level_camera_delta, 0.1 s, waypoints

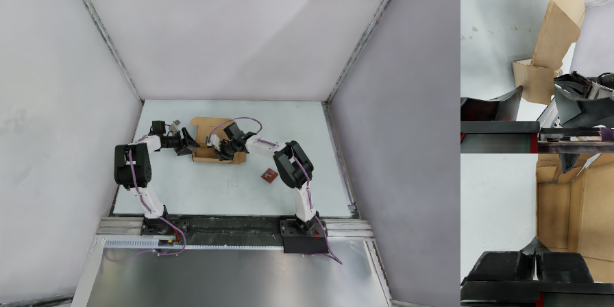R -59 927 507, -70 72 3, 5 0 100, 1. L -195 906 556, 73 57 38, 62 -79 1, 71. Camera 985, -1 87 50, 100 1 0

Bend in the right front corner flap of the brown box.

R500505498498501499499 L502498505502501499500
